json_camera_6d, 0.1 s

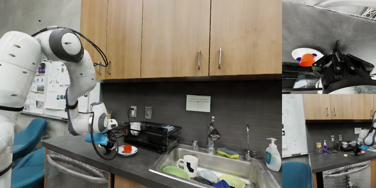R -211 364 884, 10 92 38, -94 -3 33, 11. Camera 505, 3 -100 1
{"arm": {"position": [-0.211, 0.364, 0.884], "rotation": [-0.317, 0.390, -0.865, -0.943, -0.030, 0.332], "gripper": 0.011}}

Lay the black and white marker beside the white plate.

{"arm": {"position": [-0.210, 0.362, 0.883], "rotation": [-0.314, 0.391, -0.865, -0.943, -0.027, 0.331], "gripper": 0.000}}
